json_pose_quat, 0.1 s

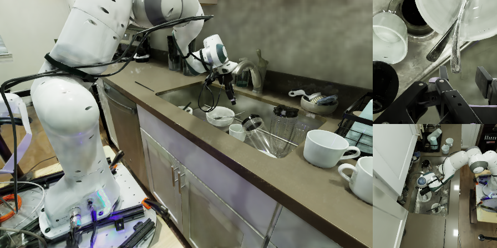R 744 56 -33, 26 -32 -91, 79 62 1, 41. Camera -19 -494 348, 54 68 -50, 78 -63 -2
{"arm": {"position": [0.744, 0.056, -0.033], "rotation": [0.193, 0.429, 0.878, -0.088], "gripper": 0.041}}

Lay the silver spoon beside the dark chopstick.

{"arm": {"position": [0.755, 0.049, -0.040], "rotation": [0.201, 0.408, 0.885, -0.095]}}
